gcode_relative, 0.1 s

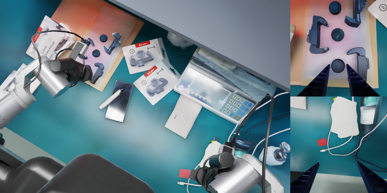R 235 -251 139, 0 0 -100, 16 -99 0, 89. L 391 344 25, 50 3 -87, 5 -100 0, 40. Camera 166 -53 1092, 22 12 -97, 50 -87 0

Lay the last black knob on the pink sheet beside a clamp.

T1 G91 G1 X0.0 Y0.0 Z0.0 A0.0 B0.0 C0.0 S89.8
T2 G91 G1 X0.7 Y-0.4 Z0.5 A0.0 B0.0 C0.0 S45.3
